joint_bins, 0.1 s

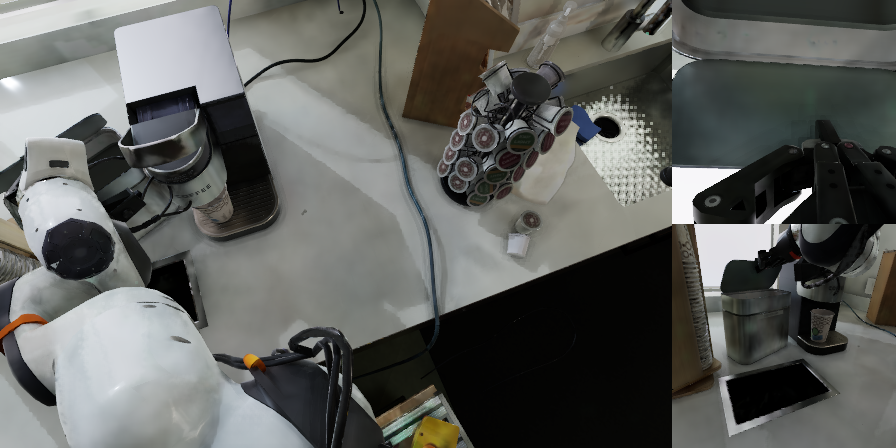R joints 10 18 11 -113 12 194 -16, 760 241 293, 84 28 -47, -32 95 -1, 0. Camera 226 -51 860, 32 -17 -93, -47 -88 0

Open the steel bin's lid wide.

133 129 122 133 127 122 130 0
